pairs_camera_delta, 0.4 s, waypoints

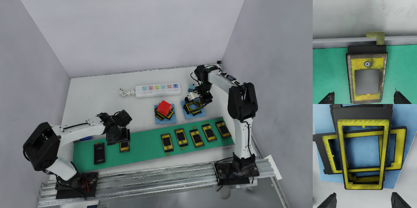R 272 -18 1074, 2 56 83, -31 -78 54, 68. L -188 199 949, 8 50 86, 98 -19 1, 75. Camera 967, -3 -54 -84

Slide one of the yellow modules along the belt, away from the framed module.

R: position x=+0 y=+0 z=+1 rotation rx=+0.5 ry=+0.2 rz=-0.1 grip=+1 | L: position x=+7 y=+5 z=+17 rotation rx=-2.2 ry=-1.9 rz=+1.9 grip=+1
